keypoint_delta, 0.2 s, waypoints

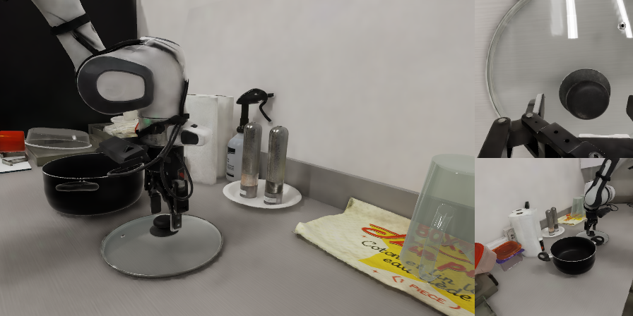R -130 282 548, 0 100 0, -62 0 78, 83. Camera 329, 1 25 97, 100 -5 0

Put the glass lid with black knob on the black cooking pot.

R500500500460500550539500452
